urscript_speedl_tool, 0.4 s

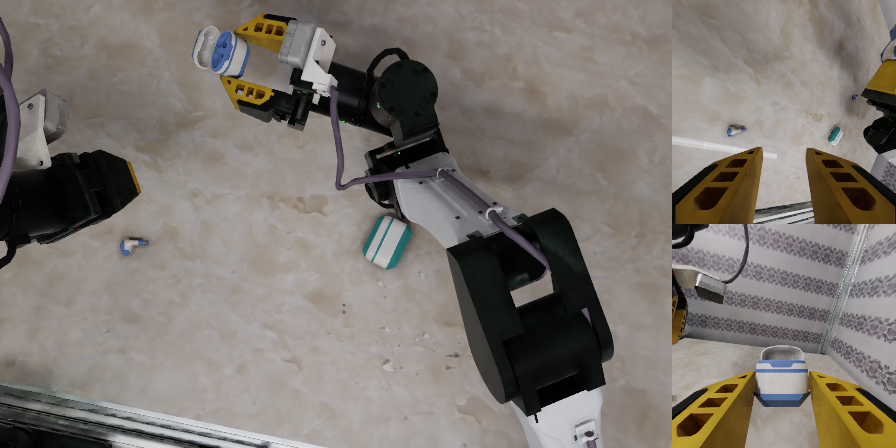R -101 612 321, -95 -16 26, 29 -19 94, 44. L -223 625 180, 40 85 34, 84 -48 23, 35. Camera 769, 0 97 23, 100 0 0

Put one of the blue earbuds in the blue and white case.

speedl(in_tool([-0.003, -0.001, -0.001, 0.01, 0.00, 0.01]), a=5) # right
rq_move(255) # right
speedl(in_tool([-0.030, -0.050, 0.018, -0.26, 0.09, 0.69]), a=5) # left
rq_move(158) # left
